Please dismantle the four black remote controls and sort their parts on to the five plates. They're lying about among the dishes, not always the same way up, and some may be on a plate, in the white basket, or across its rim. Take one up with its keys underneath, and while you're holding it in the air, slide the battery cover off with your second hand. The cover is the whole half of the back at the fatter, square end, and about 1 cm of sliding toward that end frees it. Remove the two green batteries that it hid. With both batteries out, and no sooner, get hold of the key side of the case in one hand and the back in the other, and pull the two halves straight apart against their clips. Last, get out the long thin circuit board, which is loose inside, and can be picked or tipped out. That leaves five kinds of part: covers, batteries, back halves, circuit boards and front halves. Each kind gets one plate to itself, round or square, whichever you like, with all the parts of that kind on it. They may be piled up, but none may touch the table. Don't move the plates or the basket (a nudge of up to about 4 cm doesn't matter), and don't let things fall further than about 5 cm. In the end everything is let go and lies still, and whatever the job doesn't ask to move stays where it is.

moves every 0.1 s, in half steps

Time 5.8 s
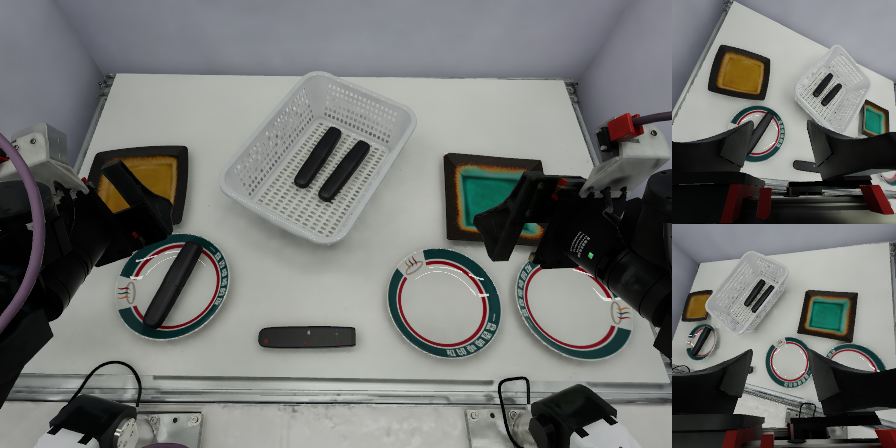C562 R557611310476547585596524514086 L435620317495546589594472520086

R489512507504484501468 L496528492492512507471
R477524513510468500468 L490556484484524513471
R467532520514454501477 L487580477477534520480
R453520524523444503500 L492586471476544524500
R443508527529436505500 L502584471476552524500
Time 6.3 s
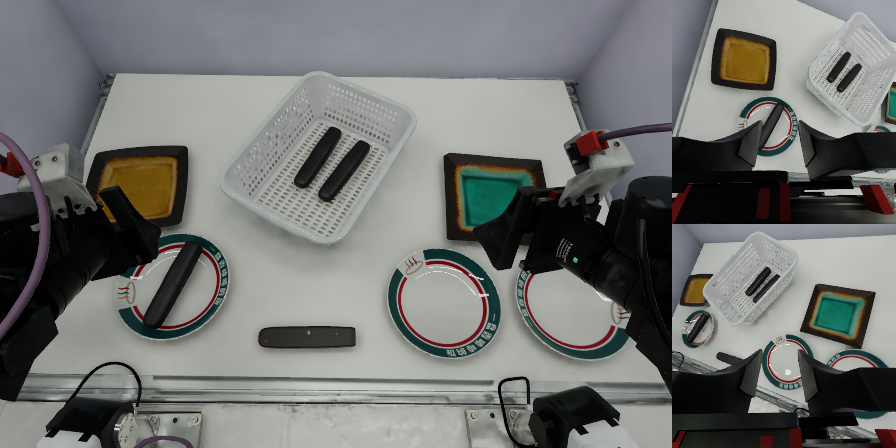C562 R555621312463548579593524528055 L431632314499556583598482513057

R439502529533432506500 L505584471477554523500
R439504529532432505500 L502584471477554523500
R441506527532430505500 L501586473476554524500
R440504524535430504500 L501590473474556523500
R444504522536432506500 L499590472474556523500
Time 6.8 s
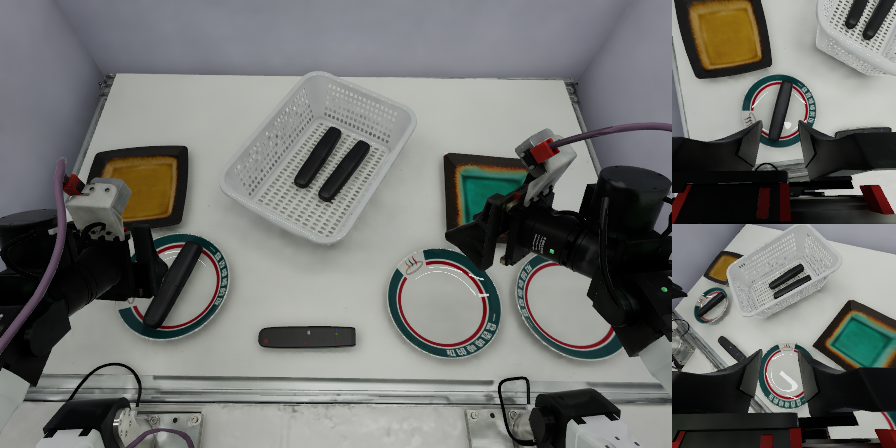C562 R547630317437542565577524560055 L429649308512571570599495488057

R445504521536434506500 L500590474480550520500
R448502520538434507500 L500590480484544518500
R460494515531448506500 L505562491493534512500
R463498512531448506500 L505528504502522507500
R463500512531446506500 L503498515510514503500
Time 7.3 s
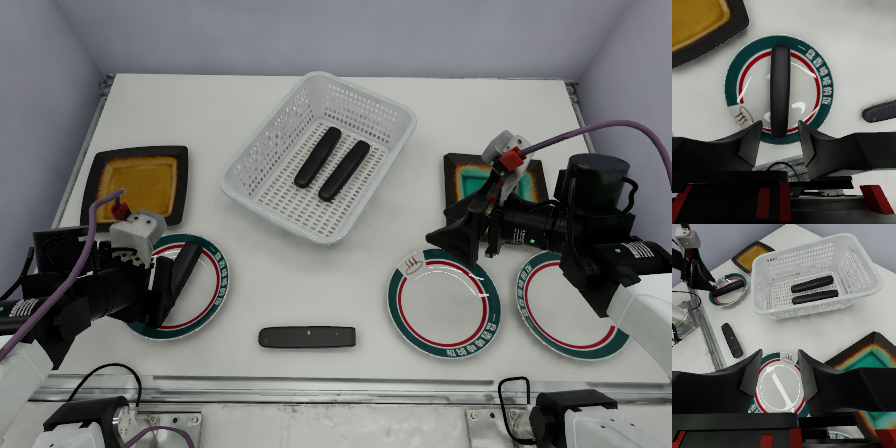C562 R540635320418535546554518582055 L428665303517581555595500470057

R458510515531440506500 L505488517512510501500
R455510518531438506500 L504490514508508499500
R464484517532452508500 L505492509507506498500
R465476516535454510500 L505494507506504499500
R467478510530456511500 L503496505
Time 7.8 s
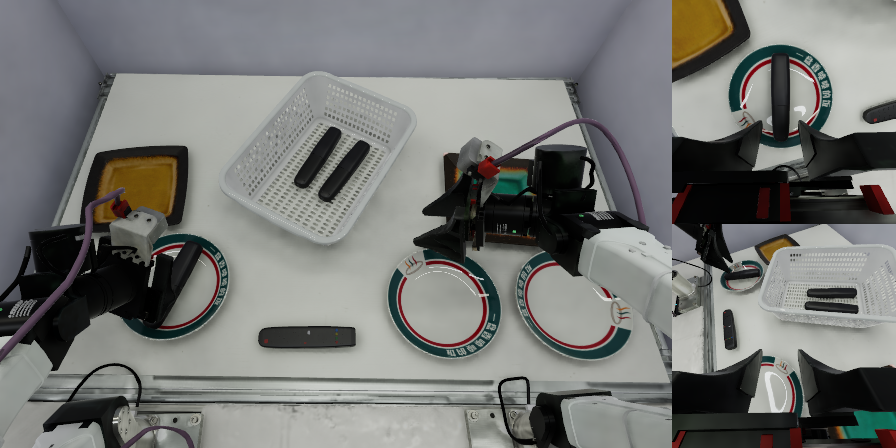C562 R536642324409531526531511595055 L428663305519579558594502467057

R465486508525456510500
R472488503517464508500
R475488496514468508500
R477484494511470509500 L500504497
R477486497511472509500 L500502497
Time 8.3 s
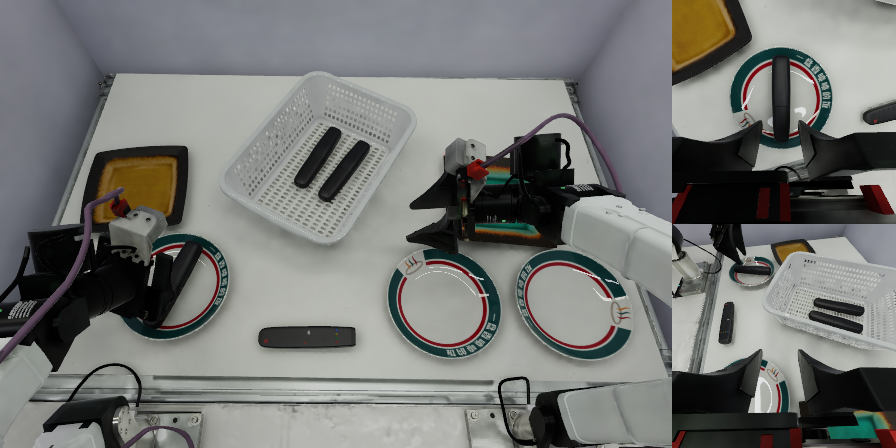C562 R533645326405530513515503599055 L428663305519578559594502467057

R477488497508472509500
R477490494508472509500
R479488494507474511500
R482484491504480511500
R486478489501486511500
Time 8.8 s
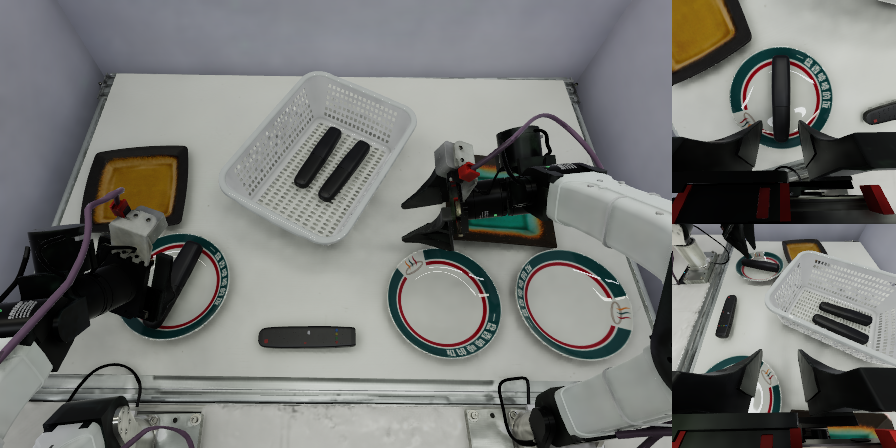C562 R531647327405530504504500600055 L428663305519579559594502467057

R487474490501490511500
R488470493501492511500
R487470494501492511500
R487470494501492511500
R488474496501494508500
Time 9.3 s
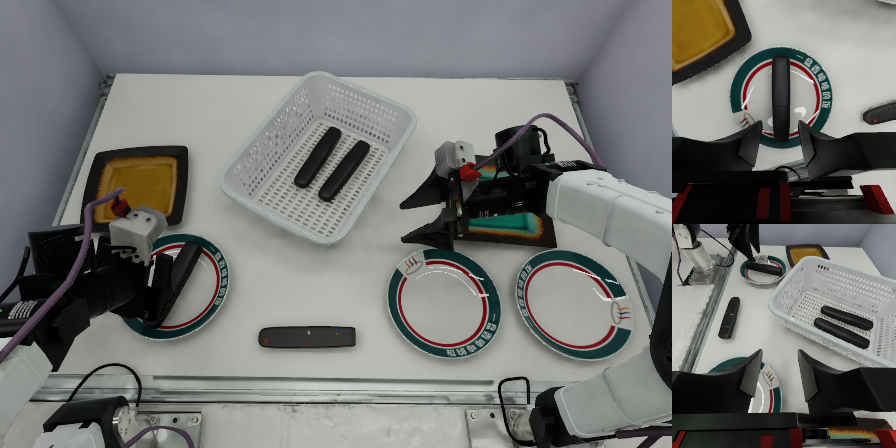C562 R530646326404527501501499600055 L428663305519579559594502467057

R492482497499496507500
R498492496
R500496497
hold
hold
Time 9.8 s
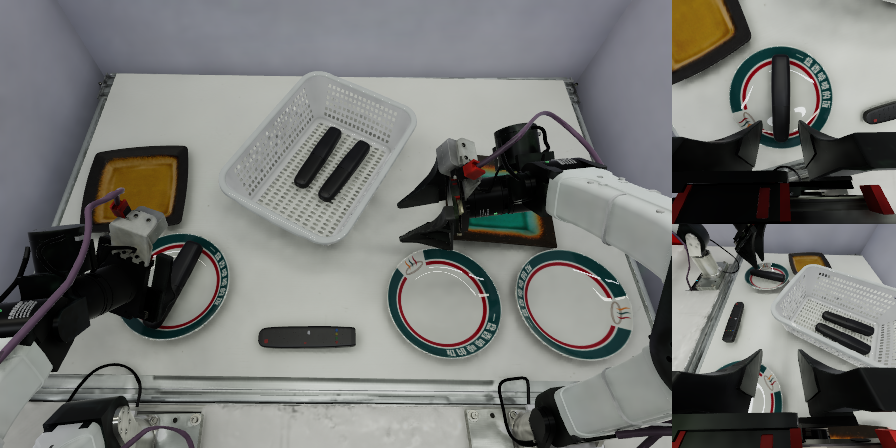C562 R529644326403525499499500600055 L428663305519579559594502467057

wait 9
L503516505503502500500
L505532509504504498500
L507544511504504498500
L507544513506504499500
L506536518508504499500
L504528521511504499500
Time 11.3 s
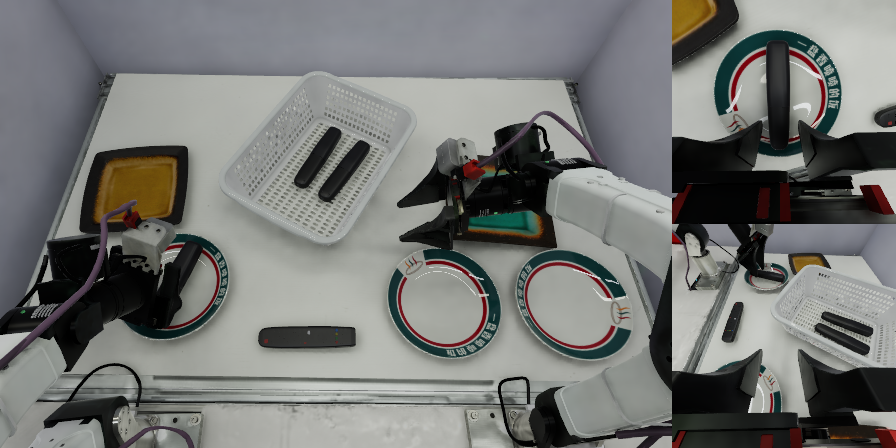C562 R529644326403524500499499600055 L429672304520580556594500467057

L504524521513504500494
L505524519511504499494
L505514517510502500489
L503504515510502500493
L503496515510502500495
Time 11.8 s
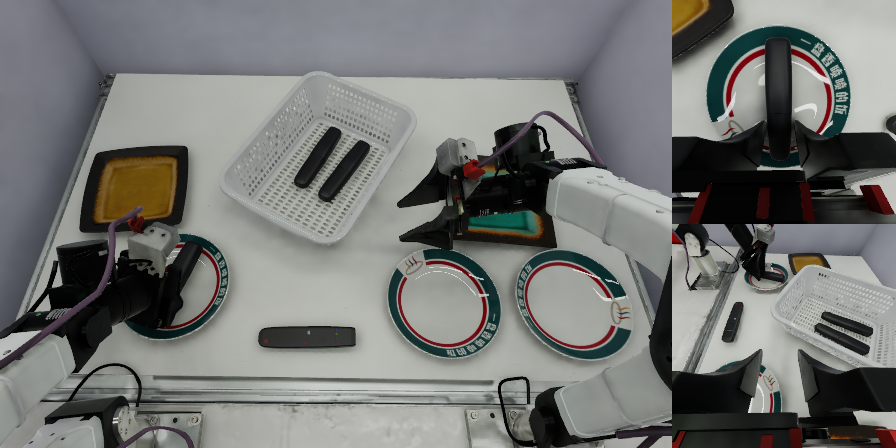C562 R529644326403524500499499600055 L429676305520579558594501467046

L504496511508502499500
L505498507506502499500
L505500504
L505500504
L505498504
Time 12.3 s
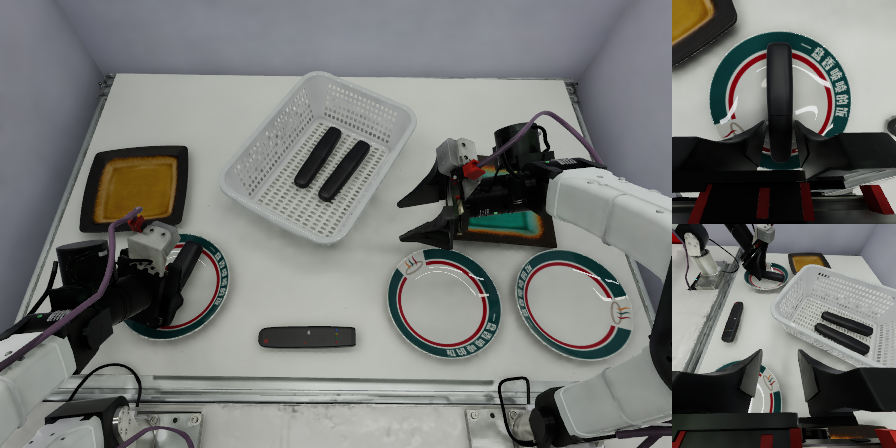C562 R529644326403525500500499600055 L429676306520578559594502466046

L503498502503502500460
L502498501501502498460
L500500500500502500465
L501500498500502500465
L500500500500500500465
L501470498
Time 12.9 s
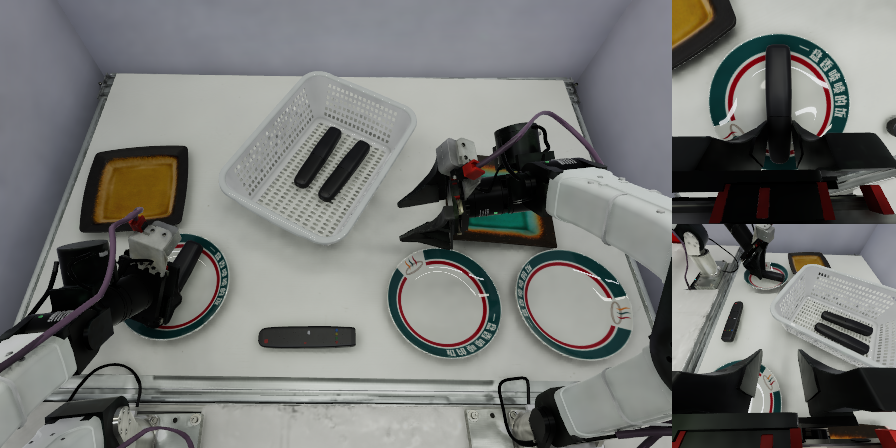C562 R529644326403525500500499600055 L429676306520577560594502466035

L502442497500502500490
L521434486500518500490
L539434483501534498490
L557456476498548499490
L569476468496554499490
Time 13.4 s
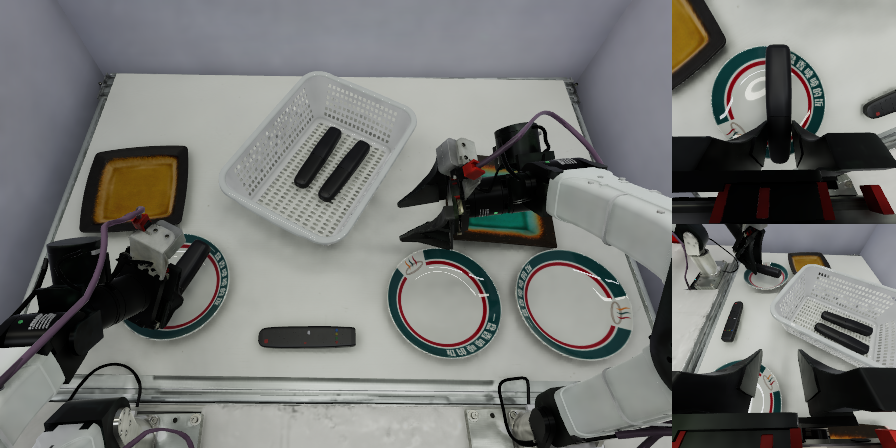C562 R529644326403525500500499600055 L435669303529577557588502452035

L574480474496558499490
L575474485501558498490
L577466499504558498490
L581466508505556497490
L585468511504556498490
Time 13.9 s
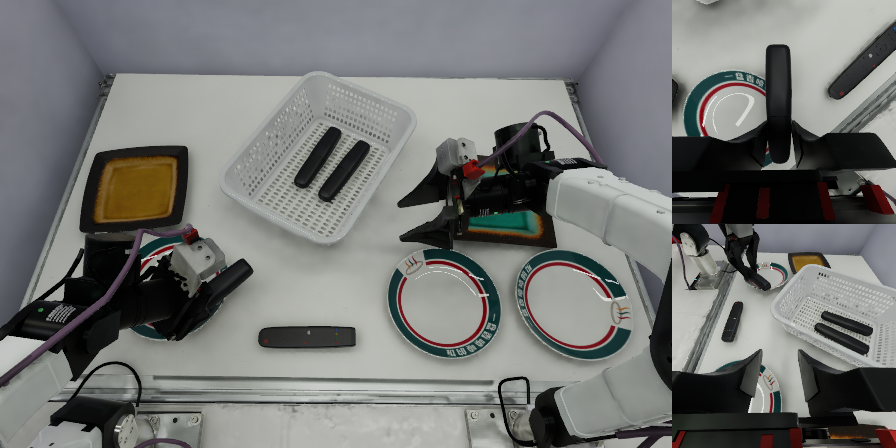C562 R529644326403525500500499600055 L449667298548578540565500424035

L587472515504556495490
R481496488503502500507 L591468523507556495490
R463490476503502500507 L594466533508556493490
R442488464506504499506 L599462542511556493490
R429484467509506502500 L604462546512556491490
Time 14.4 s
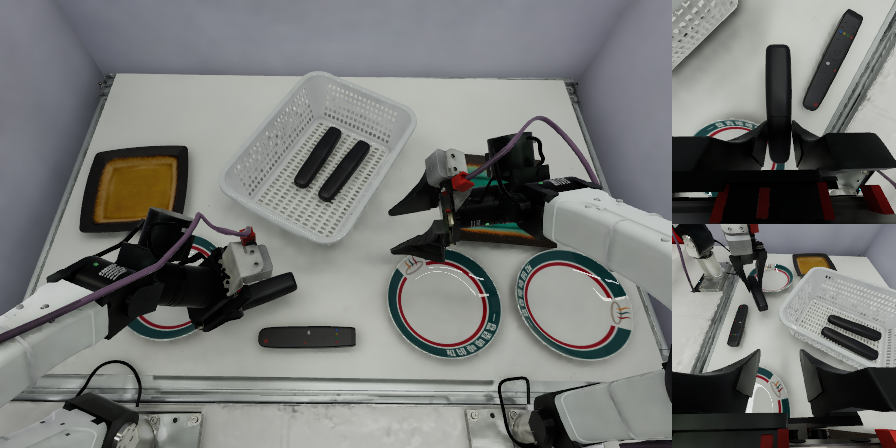C562 R524643320403525499499499600061 L465667299558579518534496406035

R449490488507510501500 L577468538512540491490
R447500494507514501500 L574470538510538490490
R439506493509516502500 L574470538509538492490
R440510486509514502500 L574472538506538492490
R438516485509512502500 L578472536505538494490
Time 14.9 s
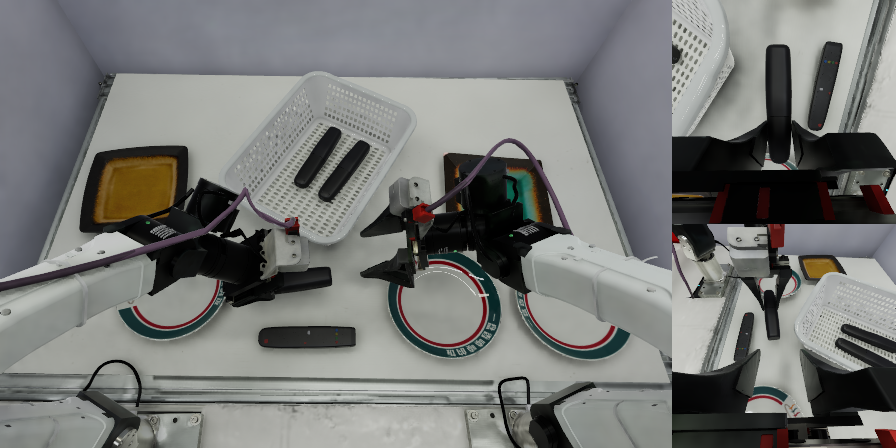C562 R512646311404526501501498600061 L478665306563577507511499401035

R449516500509514502500 L567476528502534494490
R453522501509514502500 L563478524501532496490
R459526501507514501500 L555480521498528496490
R469524506506512499500 L540482511498522496490
R484528513501510498500 L525484504498514496490
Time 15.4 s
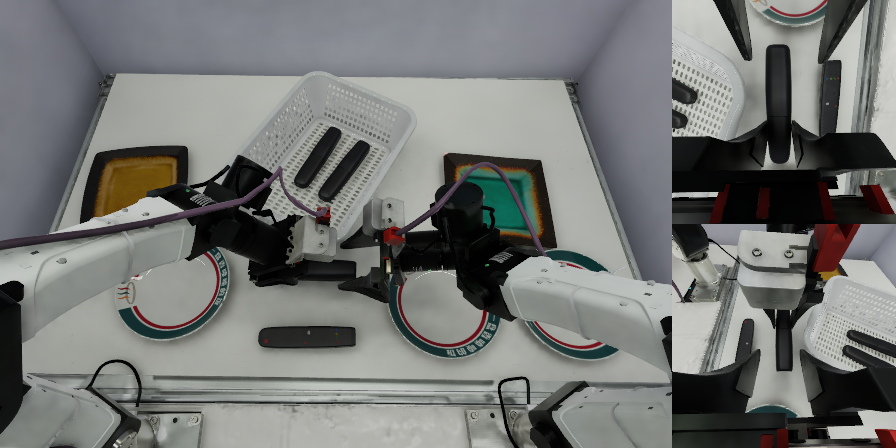C562 R505649308404526506505495600061 L488663311564576498495501400035

R492528517500508497500 L515486497497510498490
R496534512495506496500 L511486496497506498490
R498536509494506495500 L511486499497506498490
R498534506494504495500 L511484499498504496490
R496534505497504495500 L513484500498504496490
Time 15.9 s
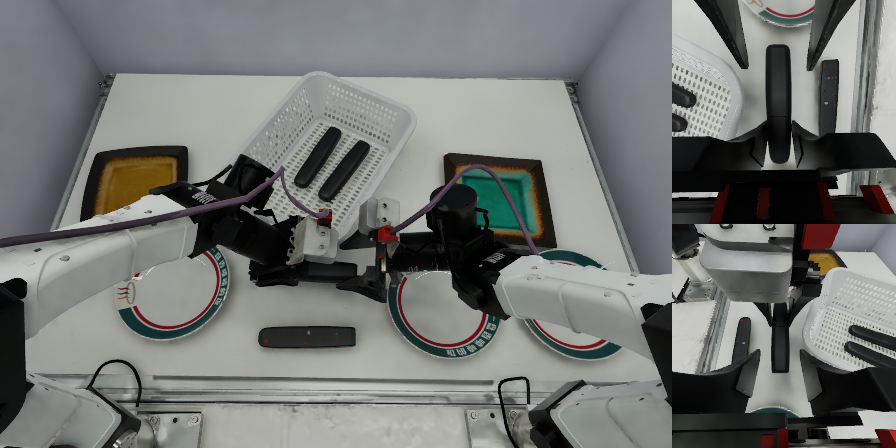C562 R504652309404528508507497600061 L488663311564576496493501400035

R496534505497502495500 L510486500
R496530505 L508492499
R498524503
R496518505
R496514505
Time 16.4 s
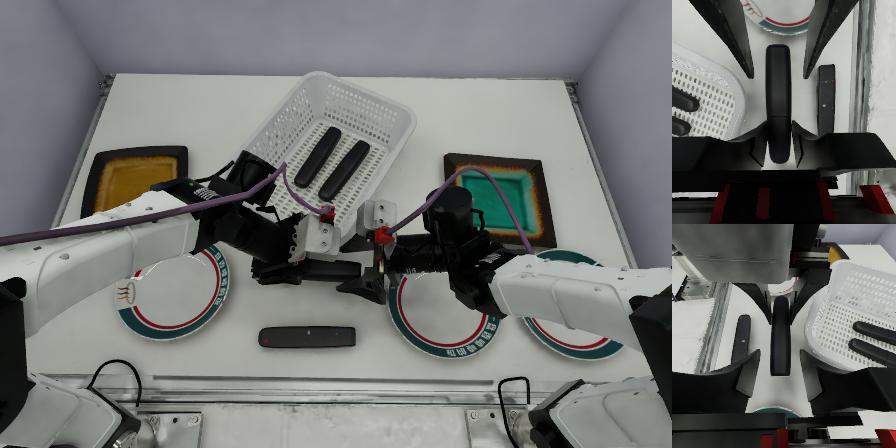C562 R504654309405530507507499600061 L489662311565575494491500400035

R496514505
R496514505
R498514503
R499508502
hold
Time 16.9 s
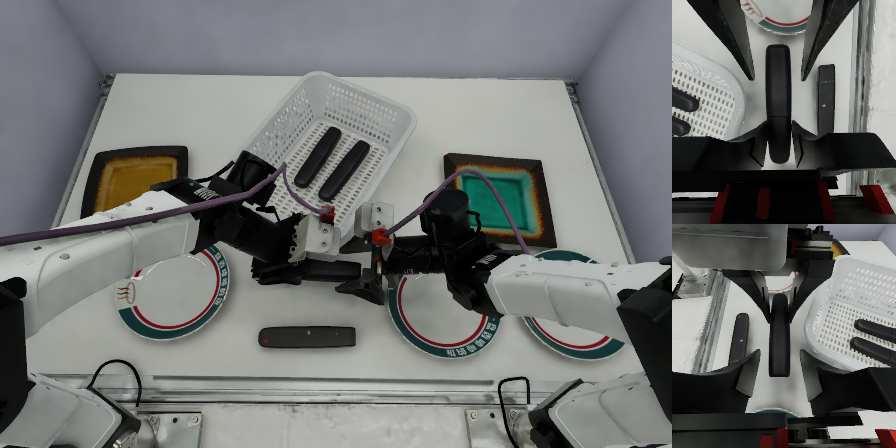C562 R504656310405530508508499600061 L489662311565575494491500400035

hold
hold
hold
hold
R500500500500500500460
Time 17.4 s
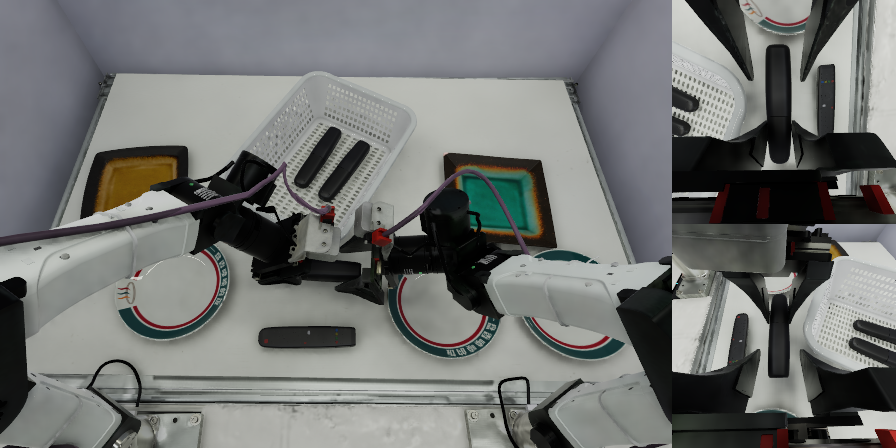C562 R504656310405530508508499600056 L489662311565575494491500400035

R500500500500500500460
R500500500500500500460
R500500500500500500468
R500500500500500500468
R500500500500500500468
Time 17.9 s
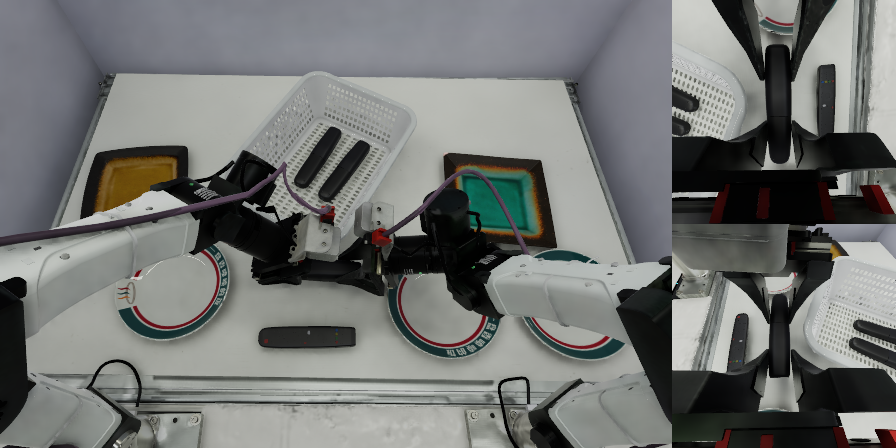C562 R504656310405530508508499600033 L489662311565575494492500400035

R514502501500502497490
R527502501498506493490
R538502500499508489490
R547504496497510485490
R558506495496512482490 L494502501
R567508492493512479490 L487504500496496505490
R576512491491514475490 L481508498497496508490
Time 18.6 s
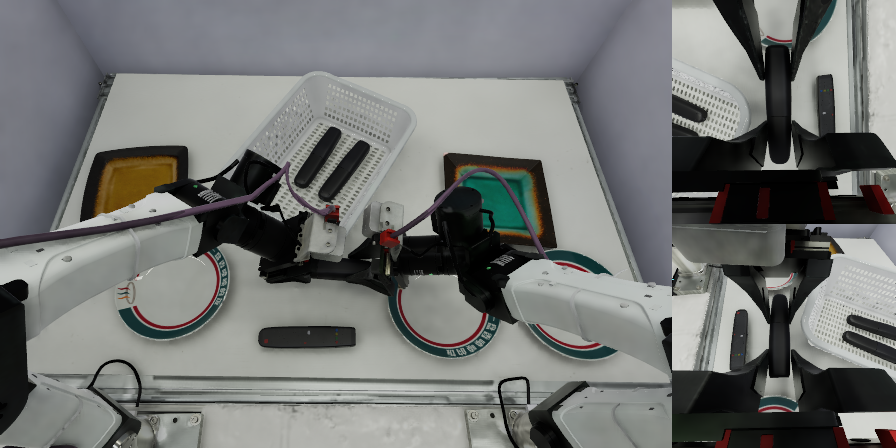C562 R509653309407534512511496599033 L494659311570571494488503401035

R584518490489516471490 L473514499496494512490
R591526488488520467490 L462520496494492518490
R597532487487522464490 L450528496491488521490
R608536483483524461490 L440536496489486527490
R616542482479526455490 L430544496488484531490
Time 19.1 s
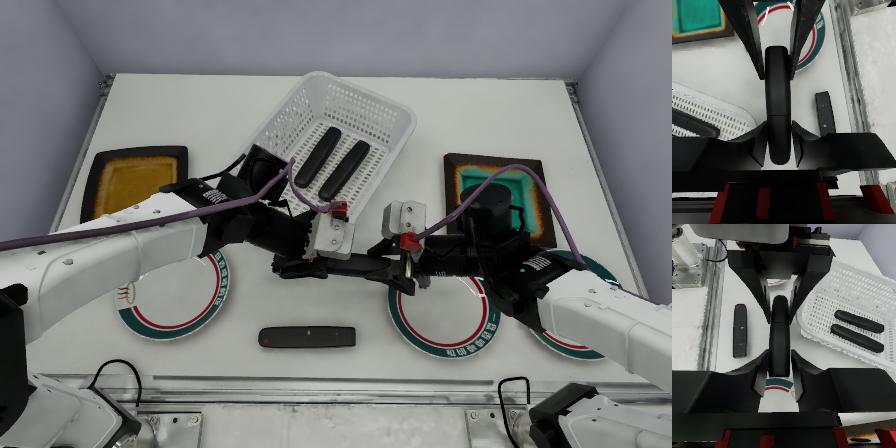C562 R516647308409537517514489598033 L502654311578562491482509402035

R624546478477530451490 L418554497486480537490
R628554476474532449490 L407564495485478542490
R628562473472534448490 L395574494483474548490
R618562476473532451490 L397572495483476545490
R577536474482516465490 L448540485490490525490
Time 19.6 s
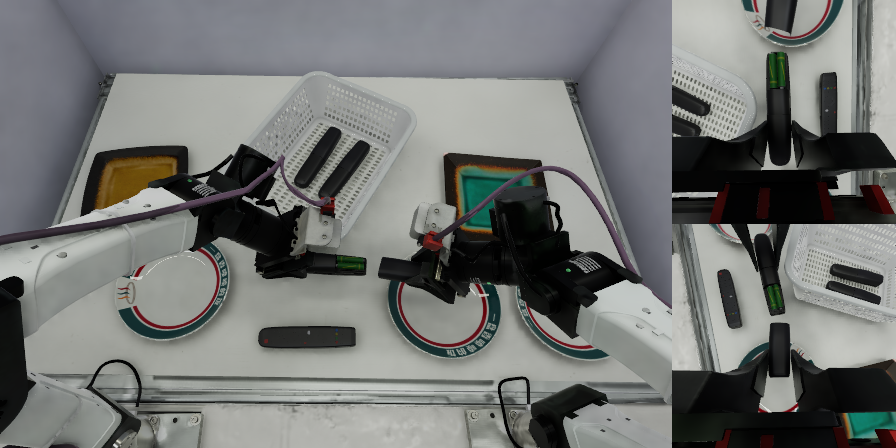C562 R533652306422557527528493596033 L491660312568573495492501400035

R550512478490508477490 L481520485496500512490
R538494487497506485490 L495510491
R532484495500506487490 L504500498
R528478499502504491490 L509496502
R524476501502504491490 L509496502
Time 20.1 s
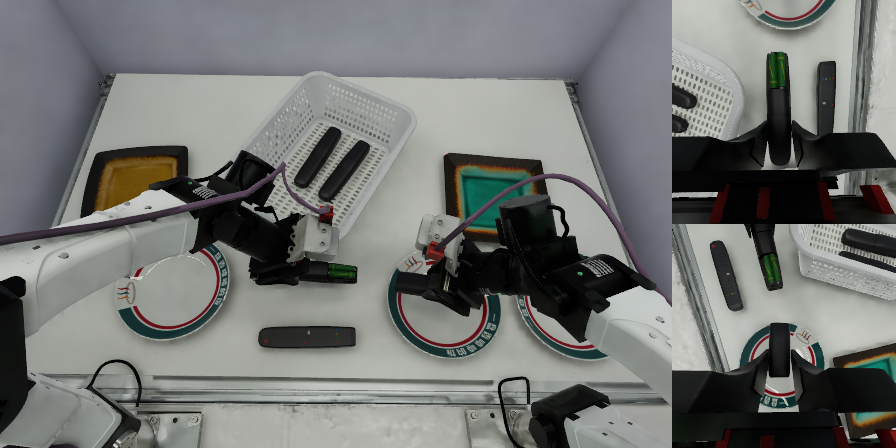C562 R539654303429566526530495595033 L488662311564577494492499400035

R523476503503504492490 L509496502
R516476502504502495490 L509496502
R512476504 L508496503
R508476506 L506496502
R505476509 L506496502
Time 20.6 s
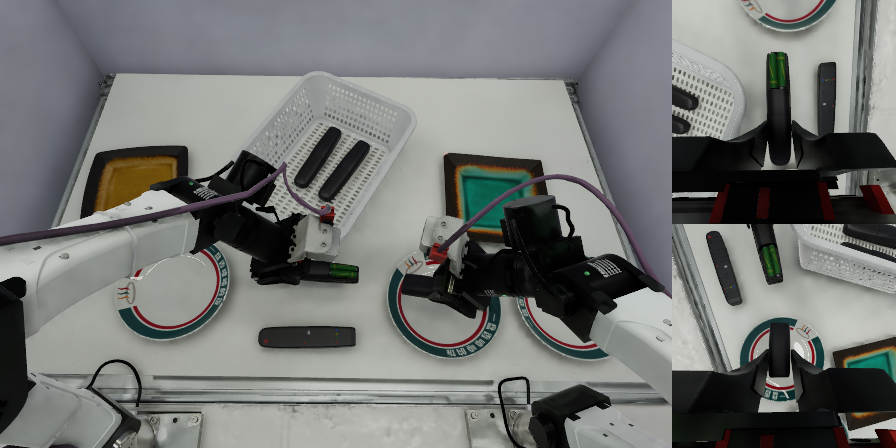C562 R541654302431568526530494595033 L489662311564576495492500400035

R503474510 L504498501
R503474510 L503498500
R502478507
R503488502
hold
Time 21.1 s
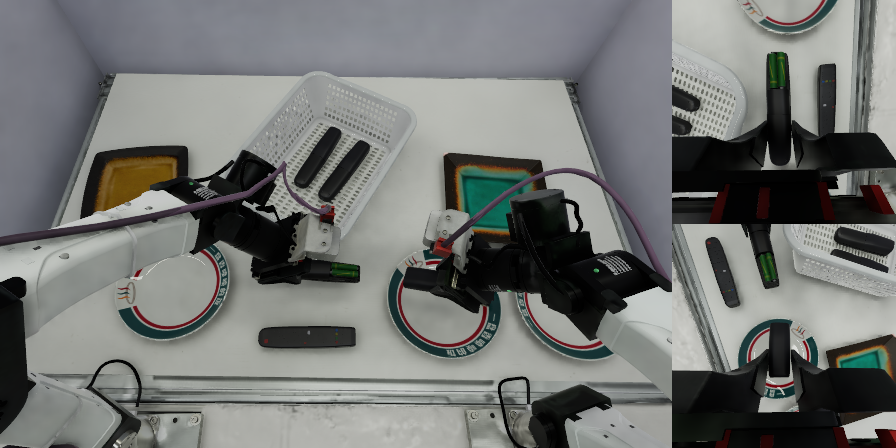C562 R541651303431567528531492595033 L489662311565576495491500400035

hold
hold
hold
hold
R509504502503500512490
R520508500504500524490
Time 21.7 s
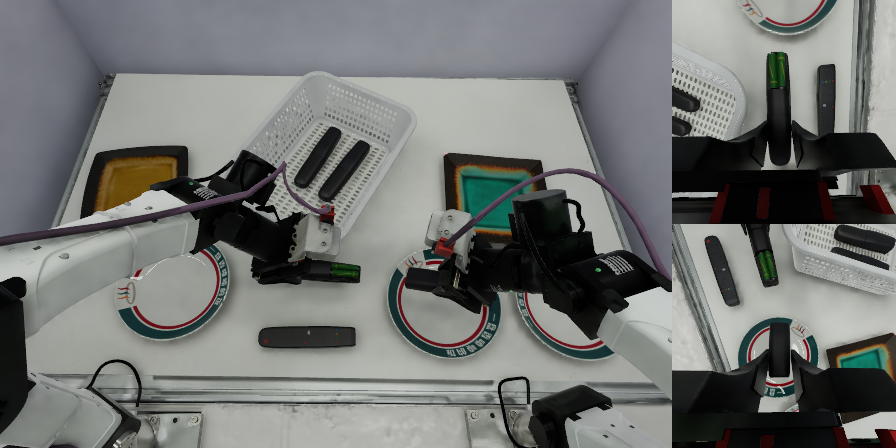C562 R543651304431566529533492594033 L489661311565575494491500400035

R530528498506500538490
R527550485507494546490
R520562480509488553490
R512556484514484554490
R499534489515484545490
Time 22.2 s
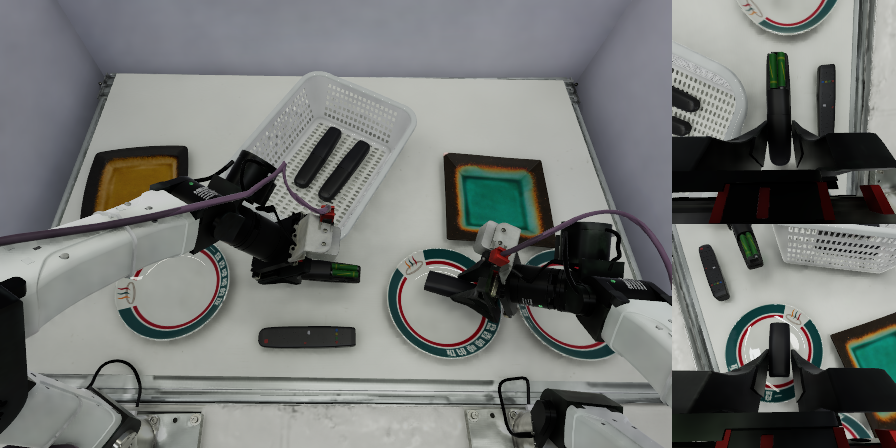C562 R553662304420550535540501591033 L489661311565575494491500400035

R487526490517482534490
R483522489517484526490
R484528488511488521490
R488532483505492519490
R488520483506492515490
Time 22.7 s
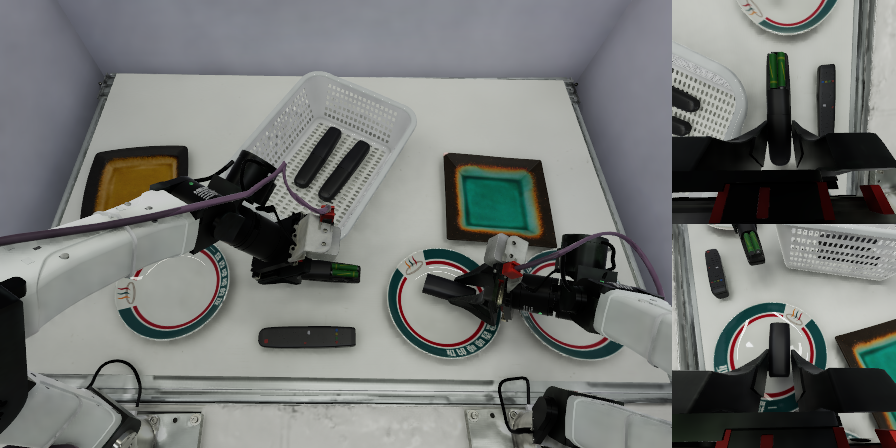C562 R553667305414539534536499593033 L489661311565575494491500400035

R487516484504494514490
R486518482503494512490
R485522478499496512490
R486524476497496510490
R486522476497496510490
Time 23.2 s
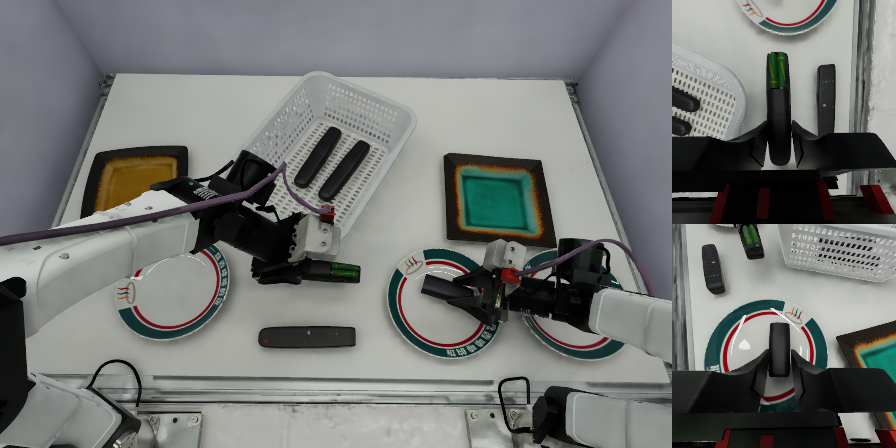C562 R553670305414537534535496594033 L489661311565575494491500400035

R486518479497496510490
R486514476497496510490
R486508476497496510490
R486504476495496509490
R485504473494496511490
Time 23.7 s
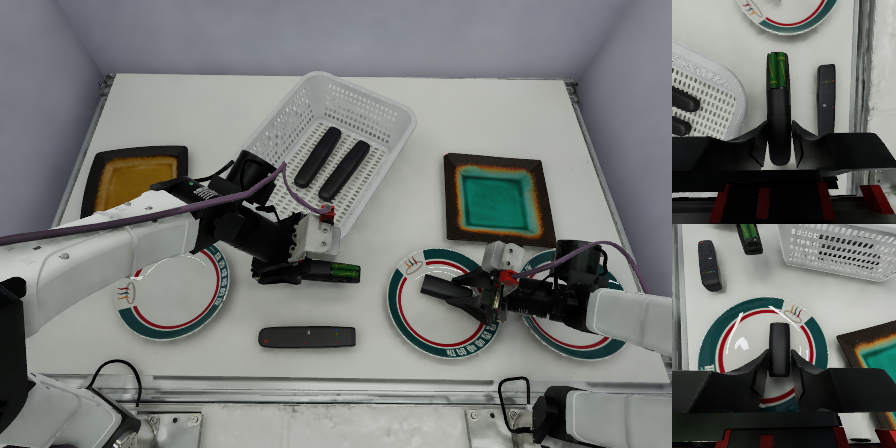C562 R553672306413537534535495594033 L489661311565575494491500400035

R485506473494496511490
R486506476493496509490
R490502484495498506490
R495498493
R497498498
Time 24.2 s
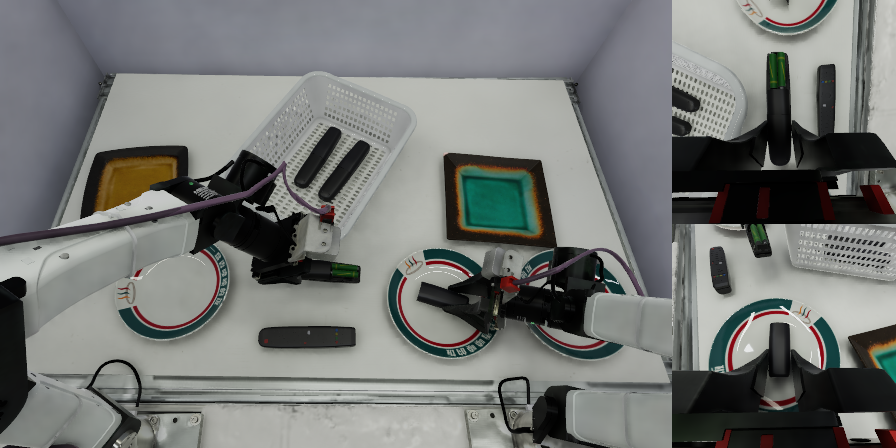C562 R552672303411534532534499594033 L489661311565575494491500400035

hold
hold
hold
hold
R502500501500500500514 L499500502498498493490
R502500501500500500512 L496500502498498486490
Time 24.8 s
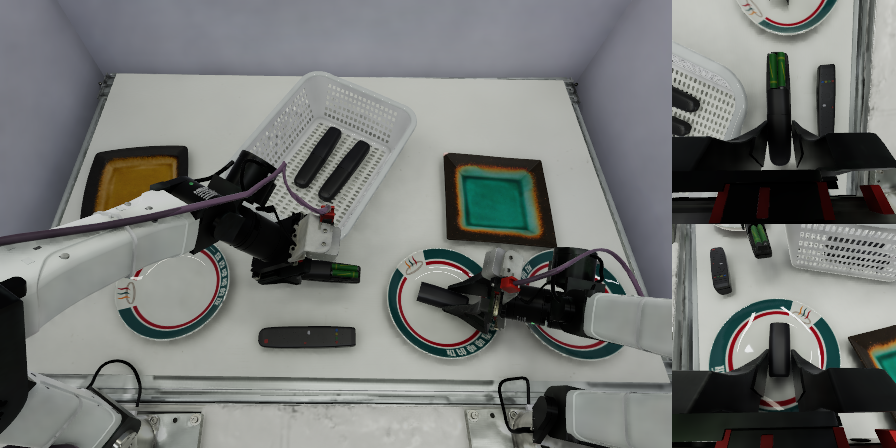C562 R552672303411533532534499594038 L489662311566575494491500400035

R502476501500500500512 L497498500497500478490
R500454500 L502494501501500473490
R478434503502496504479 L511486506504502475490
R458426508502492507479 L515480507508504481490
R437440509499490512485 L517474508508504486490
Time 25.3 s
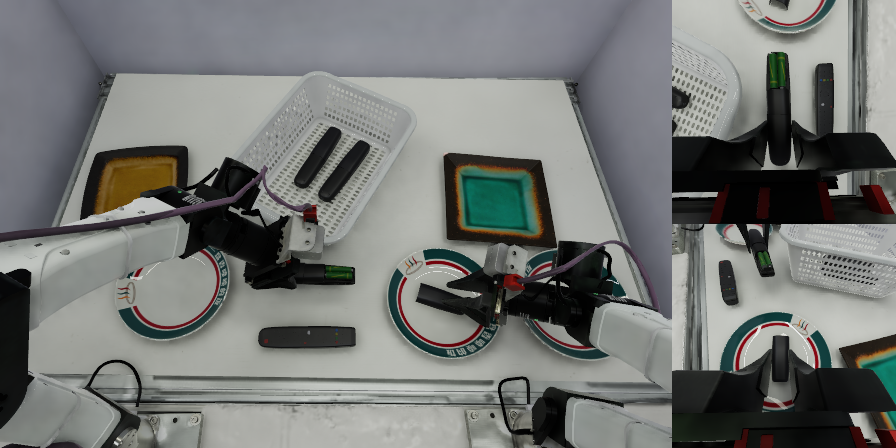C562 R548664302410531530531495595024 L487664310572569493494496400035

R429452513499490514500 L514476508509504489490
R427460521500492516500 L511480506507504491490
R426466523502494514500 L509480507509502492490
R424462532506496515500 L508482506508502493490
R422462538507498513500 L506484505507502495490
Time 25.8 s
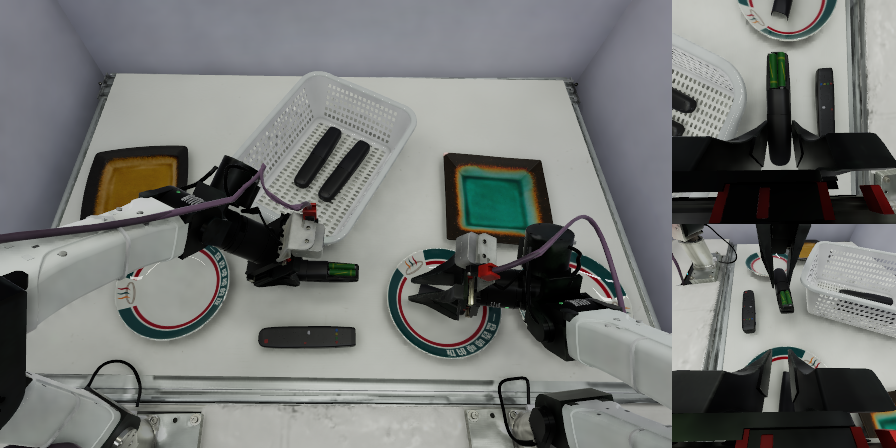C562 R532657302404521517517498599024 L489662311574567493492499400035

R445470538508504509500 L503490502
R444466542511506511500
R438460546513506513500
R427458547514504514500
R419450548516502515500
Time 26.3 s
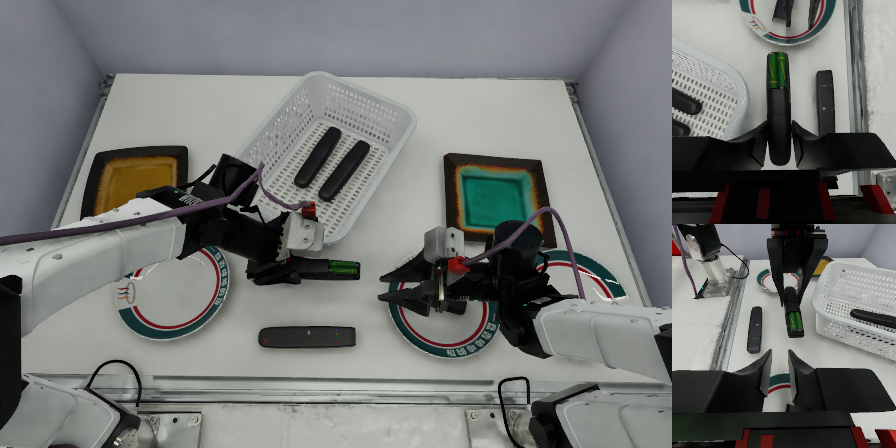C562 R519654301402515509509500600024 L489661311575566494492500400035

R423442559520506516500
R433444559520508516500
R442452554517508514500
R453458550514510514500
R467466545513510510500
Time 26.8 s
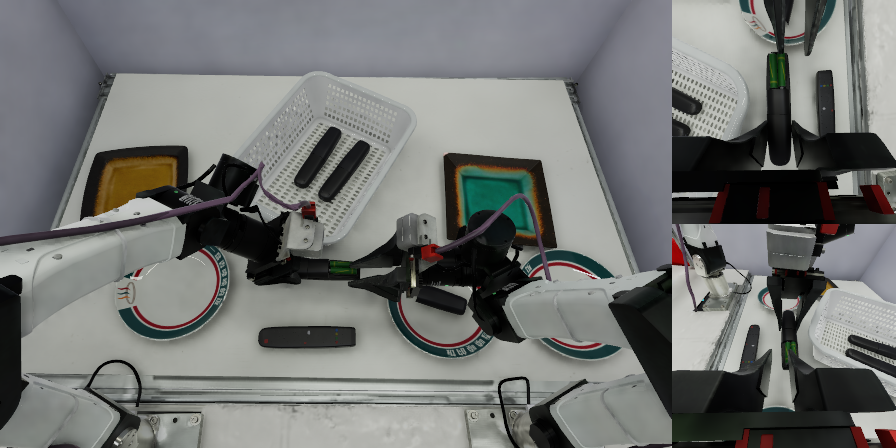C562 R508648305400508505504494600024 L489661311575566494492500400035

R475482541508512506500
R480492538505512504500
R479500537503512502500
R480502535502512501500
R482500536503512502500
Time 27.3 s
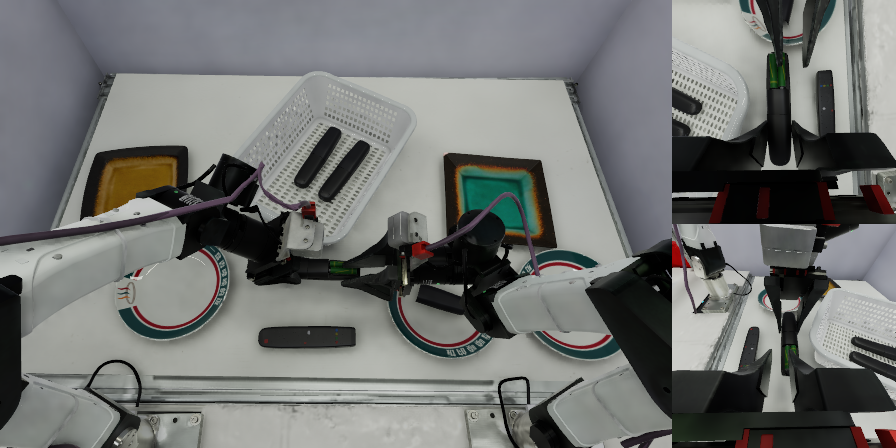C562 R506650305400508504503496600024 L489661311575566494492500400035

R480498538503512502500
R483498538503512502500
R484494536506512502500
R487488536508512503500
R490486535508512503500
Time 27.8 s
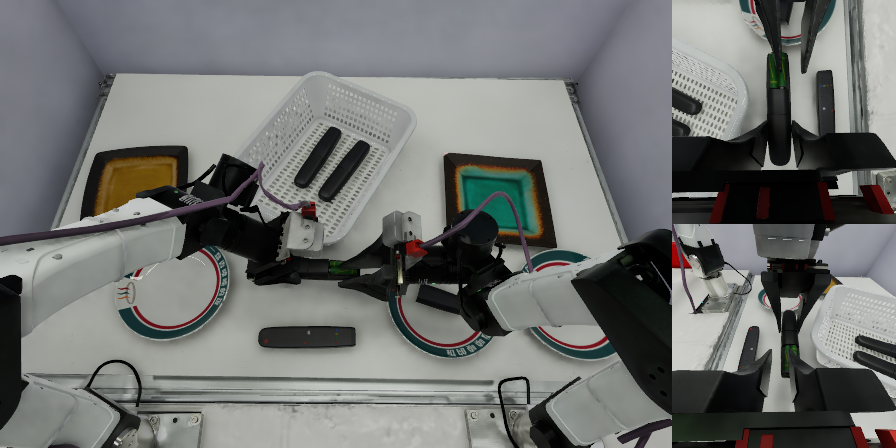C562 R505652306400508503503498600024 L489661311575566494492500400035

R490486535508512503500
R490488535508512503500
R491490531506510502500
R495494519504508501500
R498496509
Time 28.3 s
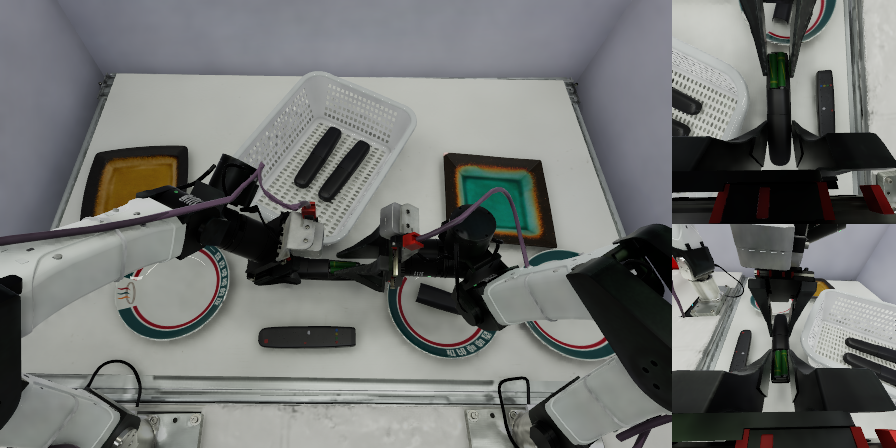C562 R504650310401507508508495600024 L489661311575566494492500400035

R500500503
hold
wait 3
R500506500
R498510503498500499500
R498514506497500498500
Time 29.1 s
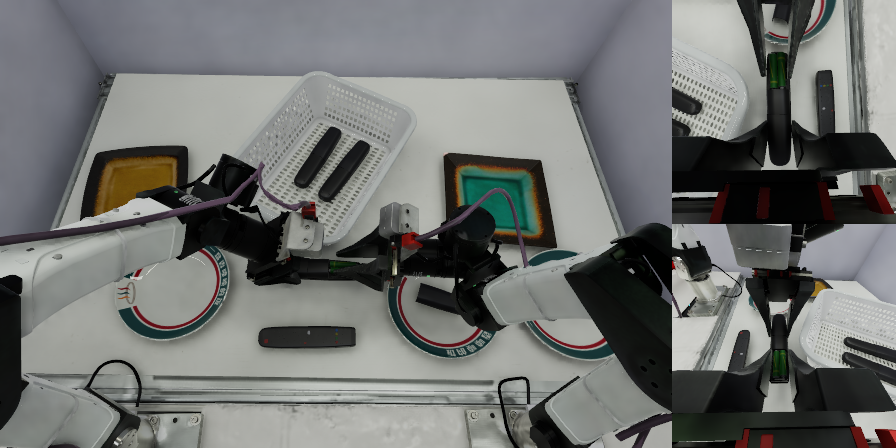C562 R504651310401507509508495600024 L489661311575566494492500400035

R498512506
R496506505
R498506503
R499506502
R499506502
R499506502
R499504502
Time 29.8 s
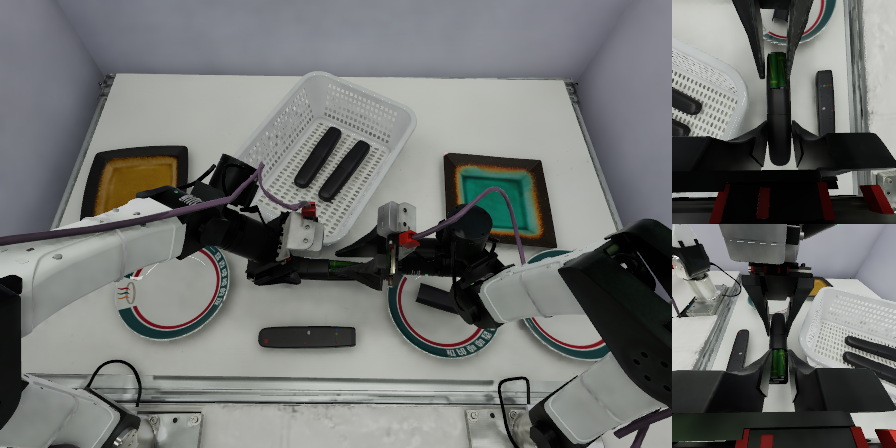C562 R503651311401507509508496600024 L489661311575566494492500400035

R500504500
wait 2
R501508498497500498500
R501514498
R501514498
R501518498494500498500
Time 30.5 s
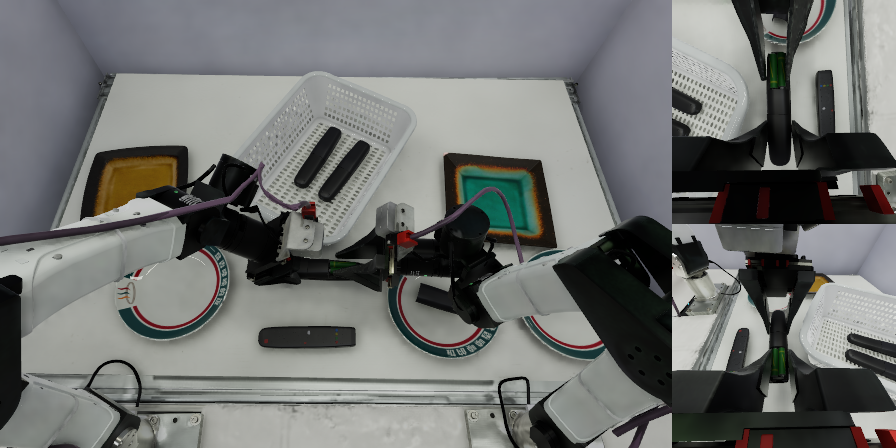C562 R503653311401509509508498600024 L489661311575566494492500400035

R501516498494500498500
R501512498
R501508498
R502506497
R502506497
R502506497
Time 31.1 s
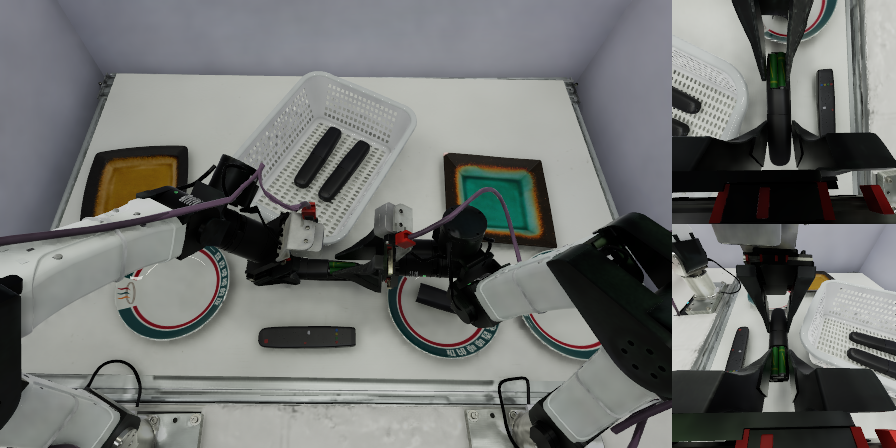C562 R503654311401509508508499600024 L489662311574567494492500400035

R502506497498500499486
R502506497498500499486
R503506500498500499490
R503506500498500499491
R503504500498500499491
R503504500498500499491
R501504498
R501504498
R501504498
R501504498
R501504498
R501504498
R501504498
R501504498
R500504497
R500504497
R500504497
R501504498
R501504498
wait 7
R503500502483502499490
R504496508466504501490
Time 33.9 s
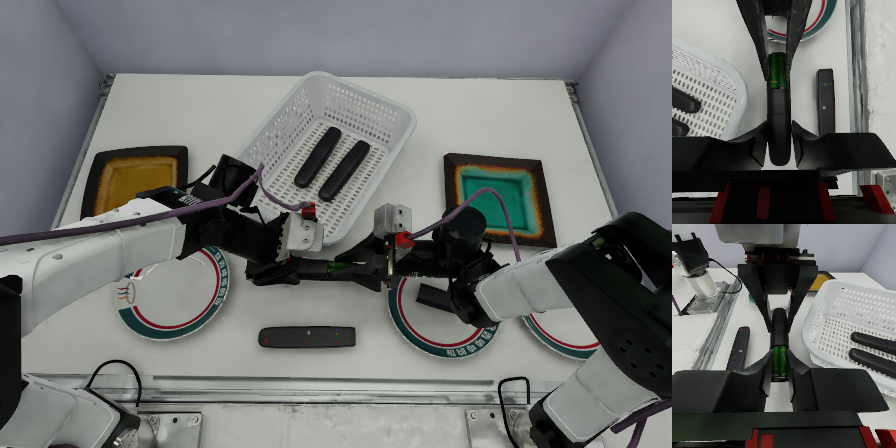C562 R503655310401509508508501600020 L489662311574567494492500400035

R504492508452504503490
R504488511442504503490
R503486512439504503490 L502498504
R503484512439504503490 L500498503
R501472511453504504490 L500498503
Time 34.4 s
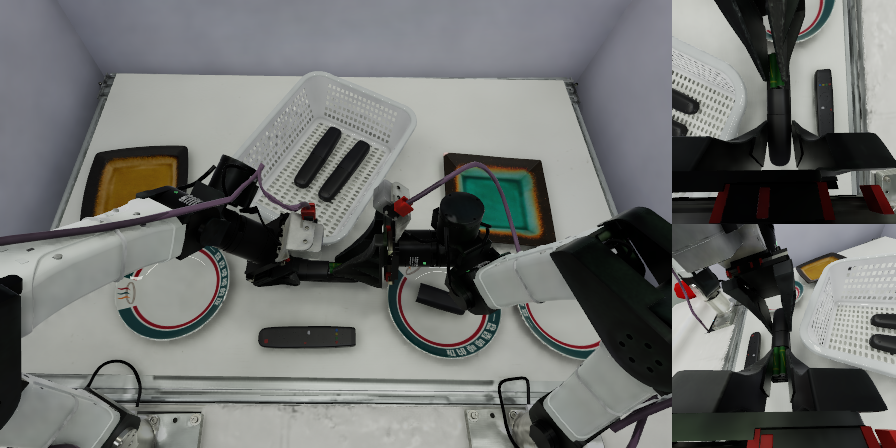C562 R503654311401511506509531595019 L489662310575566493492499400035

R501462508470502502490
R515454517486506502490 L499500504
R530446526497508500490 L499500504
R555450541507512501490 L499500504
R573462553514516498490 L493506502501496506490
